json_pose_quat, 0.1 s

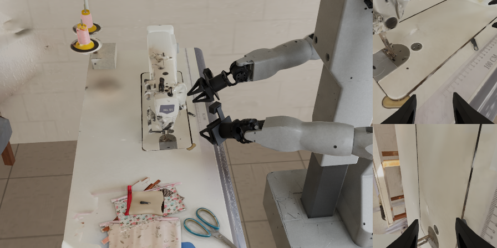R 569 -127 60, 87 1 -50, -50 -1 -87, 40. L 545 72 51, 61 -64 -47, -73 -69 -1, 41. Base. Camera 760 1349 1129, -9 -77 -63, -99 11 0
{"right": {"position": [0.569, -0.127, 0.060], "rotation": [0.353, -0.617, 0.608, -0.353], "gripper": 0.040}, "left": {"position": [0.545, 0.072, 0.051], "rotation": [0.199, 0.786, -0.342, 0.474], "gripper": 0.041}, "base": [0.000, 0.000, 0.000]}

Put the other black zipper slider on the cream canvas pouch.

{"right": {"position": [0.568, -0.133, 0.069], "rotation": [0.343, -0.639, 0.572, -0.384], "gripper": 0.042}, "left": {"position": [0.546, 0.064, 0.046], "rotation": [0.185, 0.792, -0.338, 0.473], "gripper": 0.042}}
